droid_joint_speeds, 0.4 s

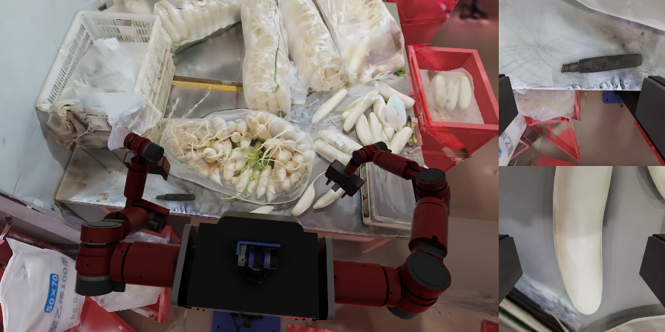R joints -20 66 151 52 -78 51 -111, 450 -350 82, -4 3 -100, 65 76 0, 78. L joints -115 -90 107 -116 -11 138 -22, 386 429 204, 3 0 -100, -3 -100 0, 78. Camera -104 13 1317, 45 3 -89, 9 -100 1

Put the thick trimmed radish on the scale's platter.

[-0.33, 0.12, 0.04, -0.33, 0.01, -0.18, -0.14, 0.01, 0.00, 0.00, 0.00, 0.00, 0.00, 0.00, 0.00, 0.00]
